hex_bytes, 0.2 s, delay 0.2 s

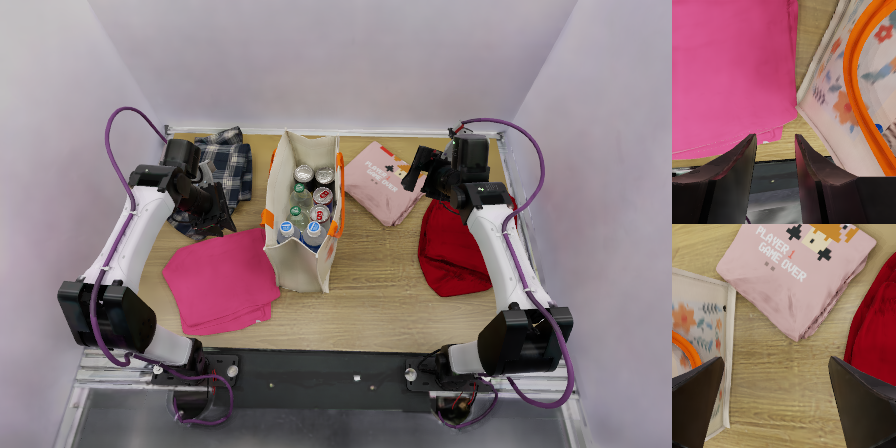R 208 724 496, -19 65 74, 94 34 -5, 84. L -262 778 404, 23 94 26, 93 -29 23, 33. Camera 957, 0 88 47, 100 0 0

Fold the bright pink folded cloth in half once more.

8008008008008008000007A67E39167E2700796CC4
